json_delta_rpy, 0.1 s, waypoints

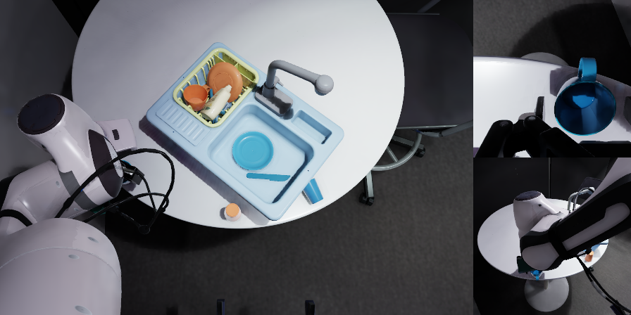R 595 323 34, 0 0 -100, 41 91 0, 80. Camera 392 44 821, 29 0 -96, 0 -100 0

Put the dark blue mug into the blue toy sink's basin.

{"arm": {"position": {"x": 0.1, "y": 0.0, "z": 0.0}, "rotation": {"roll": 0.1, "pitch": -0.1, "yaw": -0.2}, "grip": 0.46}}
